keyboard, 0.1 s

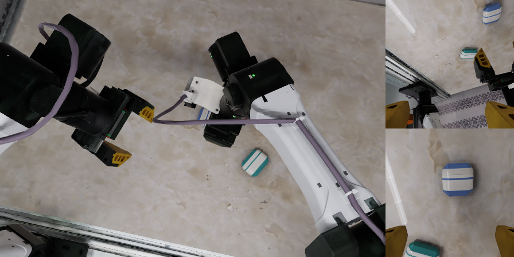R 60 682 195, -16 98 7, 36 -1 93, 75. L -99 549 124, 51 85 -14, 52 -18 83, 60. Camera 779, -1 97 24, 100 1 0

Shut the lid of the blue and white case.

L> a5 f1 w1
